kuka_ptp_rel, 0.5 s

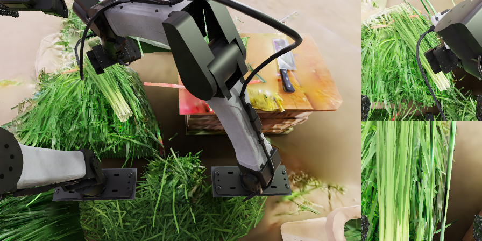R joints 49 131 110 -46 4 17, 365 185 363, 31 24 -92, 51 -86 -5, 94. L joints 12 76 99 -85 7 11, 271 251 613, 47 -1 -88, -2 -100 0, 94. Camera -83 -3 859, 44 -3 -90, -2 -100 2

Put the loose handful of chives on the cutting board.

R: PTP_REL {A1 1.49, A2 4.95, A3 4.29, A4 0.47, A5 0.59, A6 1.36}
